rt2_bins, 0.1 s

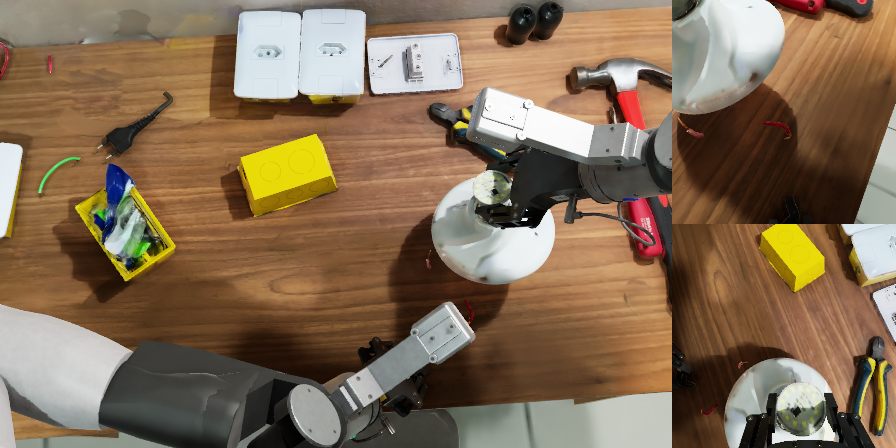R 403 -171 161, 14 48 -86, 96 -27 1, 42. L 233 -94 25, 35 -47 -81, -81 -59 -1, 22. Camera 133 -10 952, 28 1 -96, 3 -100 0

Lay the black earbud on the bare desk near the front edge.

0 131 137 119 129 127 129 255 128 128 127 128 128 128 181
